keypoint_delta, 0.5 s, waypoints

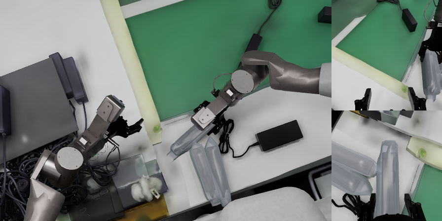R 115 1222 241, -37 87 -33, -66 0 75, 56. L -99 1086 243, 51 62 59, 76 0 -65, 69. Camera 1255, 0 97 22, 100 0 0

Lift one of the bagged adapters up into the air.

R501512499496501503502501497 L500500500504500497497500503
